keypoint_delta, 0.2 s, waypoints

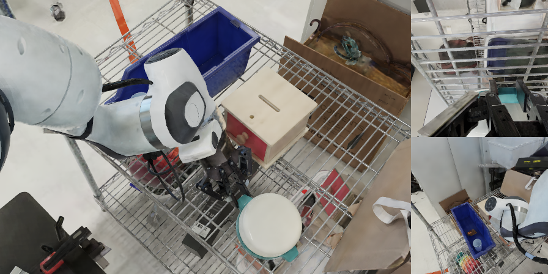R 70 871 382, 41 81 -41, 72 -2 69, 25. Camera 903, 0 86 52, 100 0 0

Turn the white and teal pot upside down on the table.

R503510488501510528465512492
